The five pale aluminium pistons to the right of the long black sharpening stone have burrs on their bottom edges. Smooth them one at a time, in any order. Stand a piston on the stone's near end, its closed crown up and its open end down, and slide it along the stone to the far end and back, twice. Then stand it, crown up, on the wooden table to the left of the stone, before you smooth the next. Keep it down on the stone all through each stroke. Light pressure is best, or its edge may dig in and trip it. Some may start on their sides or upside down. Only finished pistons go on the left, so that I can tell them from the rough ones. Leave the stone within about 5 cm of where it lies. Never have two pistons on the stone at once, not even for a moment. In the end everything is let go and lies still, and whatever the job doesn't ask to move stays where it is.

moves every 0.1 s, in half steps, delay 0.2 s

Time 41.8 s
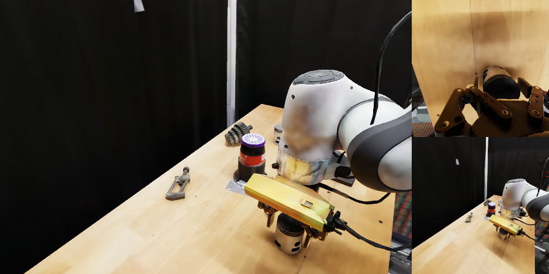C529 R540611341500600500425500566079e621464323

R505492498
R505492498
R505492498
R507484499501500498509
R508476497501500498509
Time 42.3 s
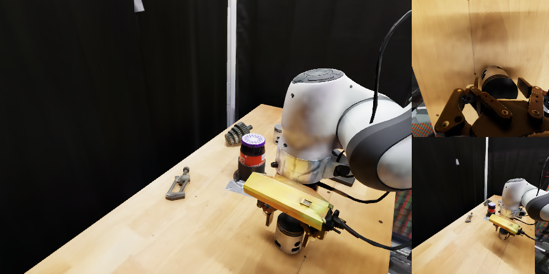C529 R540611341500600500425500566079e622464323

R512450499501500498508
R513426500
R525412513
R534408527
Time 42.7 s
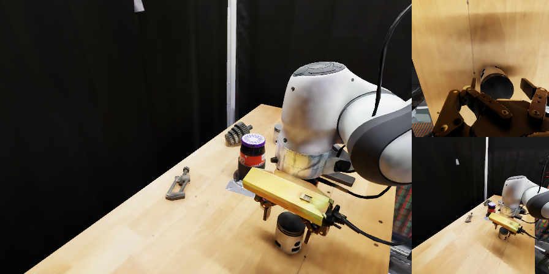C529 R539607341499600500425499566088e624462322

R551430547
R563456564
R558480555
R561496559
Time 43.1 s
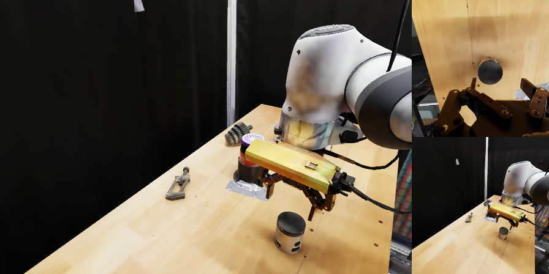C529 R541594345499600501425499567088e631457321

R560502560
R560504565
R562502572
R562500577
